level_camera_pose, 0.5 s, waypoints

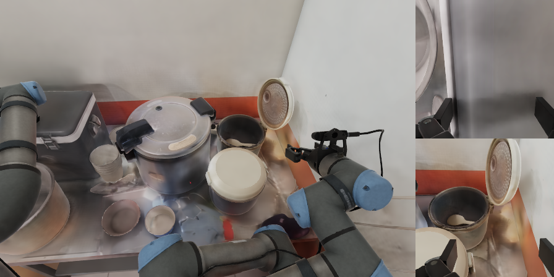R 323 548 476, -5 52 86, 100 -3 7, 88. L -726 637 639, -2 97 26, -6 -26 96, 87. Camera 999, 1 73 68, 100 -1 0
R581637369495552586600497507088 L319659410498597526494474596087

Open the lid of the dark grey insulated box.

L319660410498597526494474596087
